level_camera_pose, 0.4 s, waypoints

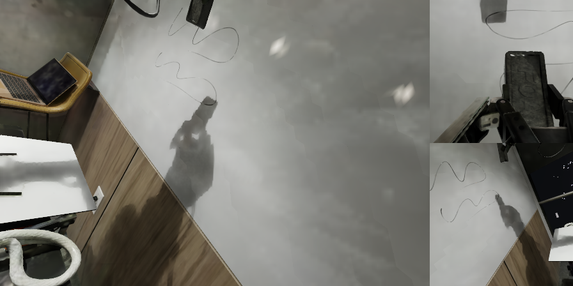R -162 -176 505, 50 47 73, -82 -1 57, 46. Camera 464, 15 22 96, 84 -54 0
R459456376550547573418499557046

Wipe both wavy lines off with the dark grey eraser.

R484461400546568557422500563006
